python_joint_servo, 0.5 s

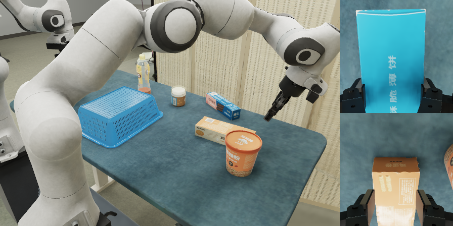R joints -16 48 -18 -67 30 97 -1, 655 -500 164, -7 37 -93, -99 -16 1, 42. L joints 15 -11 5 -150 1 139 127, 397 390 175, 0 -1 -100, -46 89 -1, 46. Camera -188 -780 626, 65 58 -49, 67 -74 -1
right.servo_j([-0.271, 0.832, -0.308, -1.166, 0.525, 1.684, -0.023])
right.gripper.move(0.042)
left.servo_j([0.257, -0.185, 0.086, -2.620, 0.011, 2.430, 2.209])
left.gripper.move(0.046)

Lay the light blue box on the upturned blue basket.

right.gripper.move(0.043)
left.servo_j([0.254, -0.187, 0.088, -2.618, 0.018, 2.427, 2.205])
left.gripper.move(0.034)
